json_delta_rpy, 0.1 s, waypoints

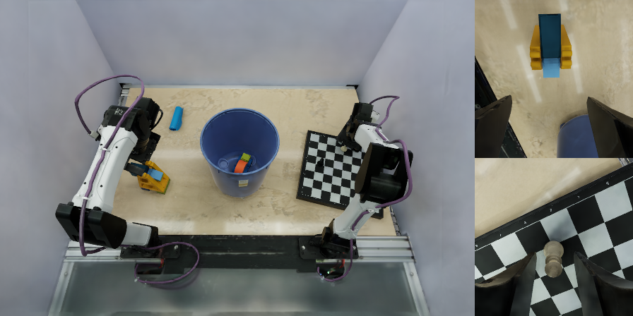R 396 -437 59, 42 -35 -83, -63 -78 1, 44. L 229 302 226, 14 40 -91, 97 -26 3, 84. Camera -157 16 958, 48 -1 -88, 0 -100 1

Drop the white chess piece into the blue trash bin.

{"right": {"position": {"x": 0.3, "y": -0.3, "z": 0.9}, "rotation": {"roll": 0.2, "pitch": 0.0, "yaw": -0.6}, "grip": 0.00}, "left": {"position": {"x": 13.0, "y": 3.9, "z": -14.2}, "rotation": {"roll": -0.2, "pitch": 0.3, "yaw": -0.1}, "grip": 0.97}}
